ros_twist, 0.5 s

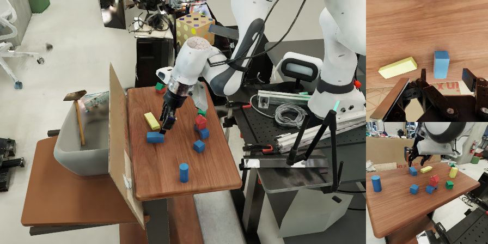R 645 81 68, 35 -2 -94, 7 100 0, 65. Camera 679 1067 913, -8 -76 -64, -99 11 0

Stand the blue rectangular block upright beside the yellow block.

twist: {linear: {x: 0.001, y: 0.000, z: 0.001}, angular: {x: 0.00, y: 0.00, z: 0.00}}
gripper: {position: 0.066}
